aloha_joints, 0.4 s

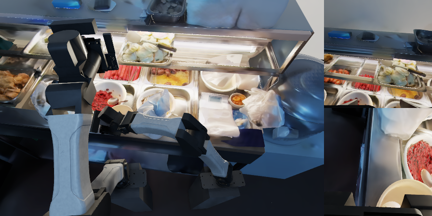R joints 66 126 105 -26 4 -22, 247 282 53, 33 61 -72, 94 -16 30, 26. L joints -1 56 86 -42 1 -1, 285 224 472, 98 -1 -21, 0 -100 2, 74. Camera -164 47 842, 55 -1 -83, -4 -100 -2
[-0.012, 0.980, 1.500, -0.728, 0.015, -0.017, 1.00, 1.146, 2.192, 1.834, -0.451, 0.067, -0.381, 0.34]

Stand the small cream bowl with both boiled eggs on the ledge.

[-0.012, 0.980, 1.500, -0.728, 0.015, -0.017, 1.00, 1.156, 2.190, 1.816, -0.419, 0.097, -0.375, 0.36]
